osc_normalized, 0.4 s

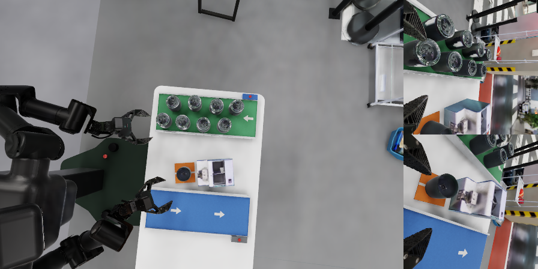R 414 78 148, 71 32 -63, 42 -91 0, 94. L 308 356 173, 85 17 -49, 21 -98 2, 94. Camera 542 259 1283, -2 8 -100, 99 11 -1

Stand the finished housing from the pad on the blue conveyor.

[-0.005, 0.137, -0.050, -0.037, 0.111, 0.031, -1.00, -0.085, 0.072, -0.033, -0.016, 0.091, 0.004, -1.00]
